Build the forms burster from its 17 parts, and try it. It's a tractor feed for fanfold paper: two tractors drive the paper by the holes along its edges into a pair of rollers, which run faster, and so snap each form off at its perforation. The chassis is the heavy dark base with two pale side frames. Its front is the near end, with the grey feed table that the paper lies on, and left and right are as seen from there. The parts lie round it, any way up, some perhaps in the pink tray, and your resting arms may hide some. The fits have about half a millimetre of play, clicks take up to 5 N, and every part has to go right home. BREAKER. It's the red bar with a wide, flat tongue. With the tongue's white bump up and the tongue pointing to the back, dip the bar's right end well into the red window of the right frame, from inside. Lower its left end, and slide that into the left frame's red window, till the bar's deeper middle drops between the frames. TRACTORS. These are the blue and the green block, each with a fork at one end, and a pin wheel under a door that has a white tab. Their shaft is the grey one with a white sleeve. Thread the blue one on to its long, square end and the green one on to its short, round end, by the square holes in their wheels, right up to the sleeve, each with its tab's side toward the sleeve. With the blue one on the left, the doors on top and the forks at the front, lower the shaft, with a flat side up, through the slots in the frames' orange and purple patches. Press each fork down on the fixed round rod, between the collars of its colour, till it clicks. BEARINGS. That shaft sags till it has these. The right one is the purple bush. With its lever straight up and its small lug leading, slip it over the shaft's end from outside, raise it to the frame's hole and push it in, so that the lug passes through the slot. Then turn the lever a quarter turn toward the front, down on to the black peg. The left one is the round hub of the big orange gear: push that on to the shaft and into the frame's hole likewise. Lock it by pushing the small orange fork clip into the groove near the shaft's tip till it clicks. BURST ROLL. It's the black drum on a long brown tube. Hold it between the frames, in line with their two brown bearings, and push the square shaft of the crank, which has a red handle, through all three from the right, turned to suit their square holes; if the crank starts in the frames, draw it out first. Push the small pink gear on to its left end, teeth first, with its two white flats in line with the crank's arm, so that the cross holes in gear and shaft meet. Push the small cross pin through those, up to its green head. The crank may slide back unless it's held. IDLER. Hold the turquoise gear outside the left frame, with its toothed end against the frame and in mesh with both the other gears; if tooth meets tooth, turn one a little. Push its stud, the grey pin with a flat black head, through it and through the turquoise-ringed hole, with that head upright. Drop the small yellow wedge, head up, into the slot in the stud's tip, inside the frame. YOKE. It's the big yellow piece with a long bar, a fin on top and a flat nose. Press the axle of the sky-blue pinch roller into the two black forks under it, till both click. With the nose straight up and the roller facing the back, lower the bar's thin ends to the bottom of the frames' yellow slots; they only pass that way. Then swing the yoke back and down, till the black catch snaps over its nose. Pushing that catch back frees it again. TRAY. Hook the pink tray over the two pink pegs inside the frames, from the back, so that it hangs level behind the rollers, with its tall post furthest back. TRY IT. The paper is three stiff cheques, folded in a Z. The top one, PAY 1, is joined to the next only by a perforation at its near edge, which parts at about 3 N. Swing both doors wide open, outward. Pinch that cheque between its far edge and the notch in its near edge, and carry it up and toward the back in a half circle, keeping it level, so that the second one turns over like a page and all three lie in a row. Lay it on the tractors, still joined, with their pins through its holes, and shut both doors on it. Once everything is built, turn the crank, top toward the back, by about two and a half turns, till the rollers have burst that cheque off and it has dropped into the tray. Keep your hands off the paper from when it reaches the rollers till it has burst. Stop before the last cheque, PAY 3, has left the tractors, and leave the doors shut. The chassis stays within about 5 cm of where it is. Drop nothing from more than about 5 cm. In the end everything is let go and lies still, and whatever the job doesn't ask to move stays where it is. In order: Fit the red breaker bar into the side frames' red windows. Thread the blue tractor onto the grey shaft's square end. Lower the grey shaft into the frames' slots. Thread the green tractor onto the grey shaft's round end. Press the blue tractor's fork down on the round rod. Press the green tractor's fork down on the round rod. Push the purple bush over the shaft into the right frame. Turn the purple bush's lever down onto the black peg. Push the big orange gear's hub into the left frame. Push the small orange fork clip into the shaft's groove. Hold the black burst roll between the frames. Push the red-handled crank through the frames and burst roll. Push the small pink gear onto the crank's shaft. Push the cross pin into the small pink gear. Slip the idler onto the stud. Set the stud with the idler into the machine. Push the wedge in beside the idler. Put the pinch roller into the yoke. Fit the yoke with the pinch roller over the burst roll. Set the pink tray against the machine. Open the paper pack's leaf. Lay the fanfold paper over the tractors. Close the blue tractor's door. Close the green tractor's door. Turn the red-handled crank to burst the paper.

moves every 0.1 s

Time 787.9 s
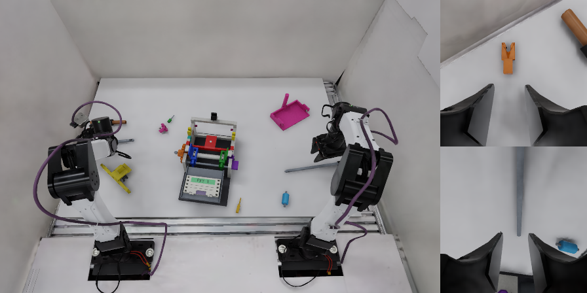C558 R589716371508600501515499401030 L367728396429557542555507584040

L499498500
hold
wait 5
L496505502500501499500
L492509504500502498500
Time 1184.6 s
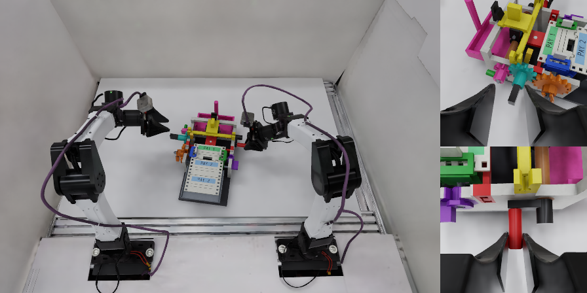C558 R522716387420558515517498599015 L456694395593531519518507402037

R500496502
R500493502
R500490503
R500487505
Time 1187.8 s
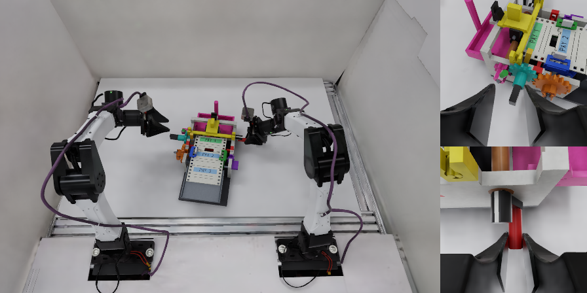C558 R523724398420559515517498598015 L456694395593531519518507402037

R497502480
R498498481
R498495481
R498492484
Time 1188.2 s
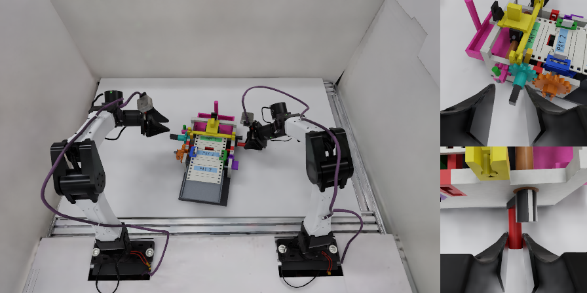C558 R523724393420559514517500598015 L456694395593531519518507402037

R498490486
R498487489503499501490
R498485490503499501490
R499483493503499501490
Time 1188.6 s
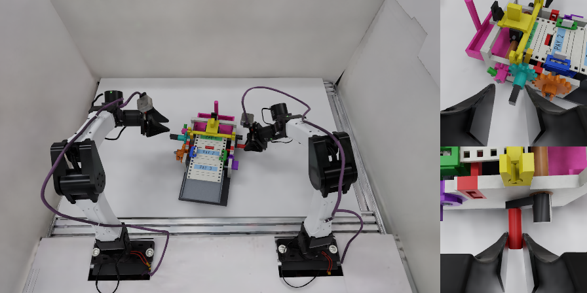C558 R522720388420559514517500599015 L456694395593531519518507402038

R499482495503499501490
R499488498504499501490
R499493500503499501490
R499497501
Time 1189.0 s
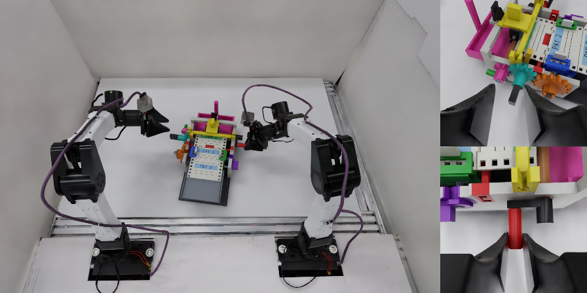C558 R522717387420558514517500599015 L456694395593531519518507402038

R499498501
R499498501
R499498501
R500498501
hold
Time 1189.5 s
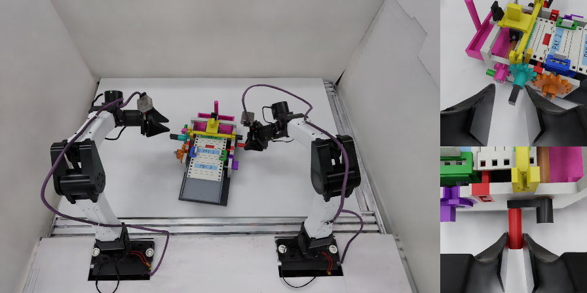C558 R522717387420558514517500599015 L456694395593531519518507402038

hold
hold
hold
hold
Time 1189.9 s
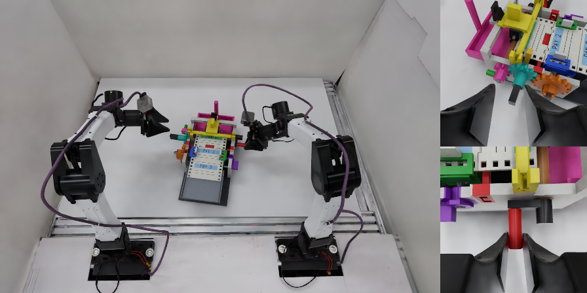C558 R522716387420558514517499599015 L456694395593531519518507402038

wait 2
R499499500
R499497501
R499494501
R499491502
R499487504
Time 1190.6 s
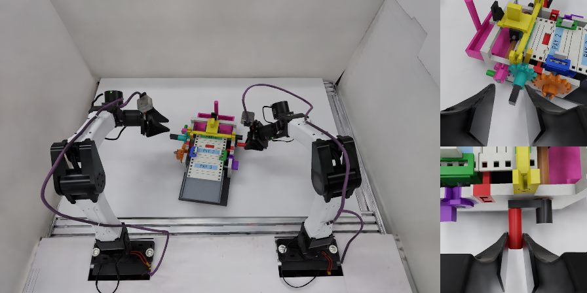C558 R522716387420558515517498599015 L456694395593531519518507402038

R500484506
R500481508
R500480511
R501482513
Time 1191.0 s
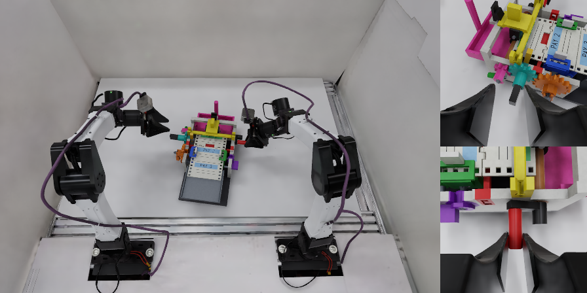C558 R522712388420558514516498599015 L456694395593531519518507402038

R501484515
R502489516
R502492516
R502496515497500501490
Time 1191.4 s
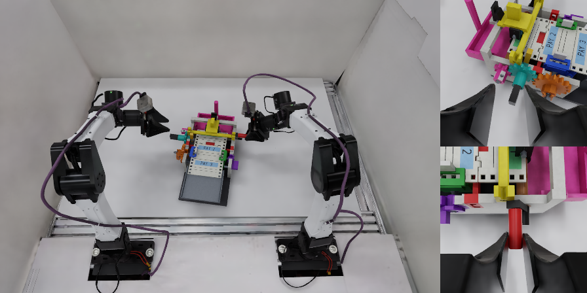C558 R522708393420558516516494599015 L456694395593531519518507402038

R502498514496500501490
R501500514496500501490
R502501517497500501490
R502504517
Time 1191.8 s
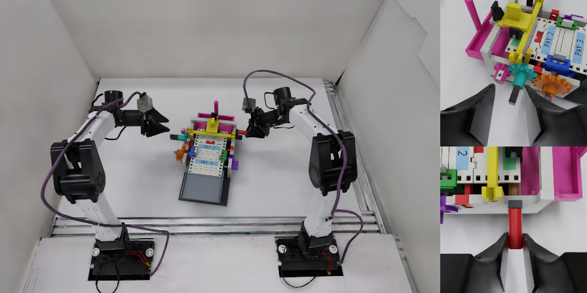C558 R523708396420558515516496599015 L456694395593531519518507402038

R502505517
R502507517
R502510517
R502512517
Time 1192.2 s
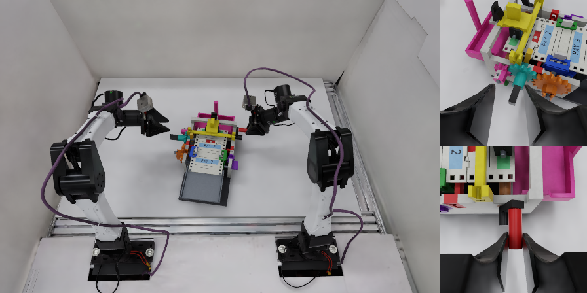C558 R523709399420558515516496599015 L456694395593531519518507402038

R502514516
R501515514
R501516513
R501517511
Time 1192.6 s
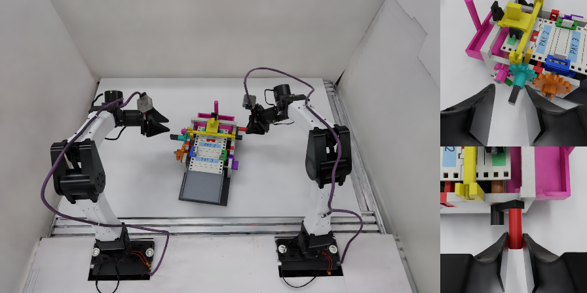C558 R524711402420558515516496599015 L456694395593531519518507402038

R501518510
R501519509
R500520508
R500519507
